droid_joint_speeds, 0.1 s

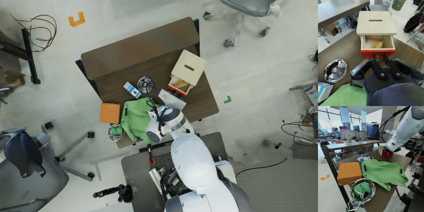R joints -4 34 3 -123 -114 147 -33, 610 -71 67, 53 -49 -70, -68 -74 1, 36. Camera 501 54 1126, 6 -2 -100, -22 -98 0

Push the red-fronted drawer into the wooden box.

[-0.08, 0.15, -0.05, 0.27, 0.04, 0.11, -0.14, 0.59]
